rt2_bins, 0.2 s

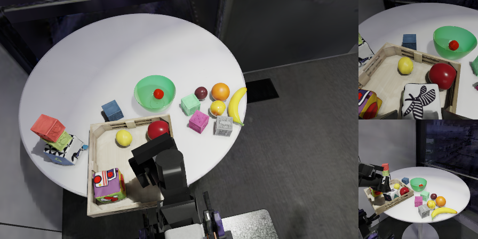R 379 20 120, 83 23 -50, 27 -96 1, 74. Camera 150 1 766, 47 -12 -88, -25 -97 0

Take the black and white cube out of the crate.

0 128 128 128 128 128 128 0
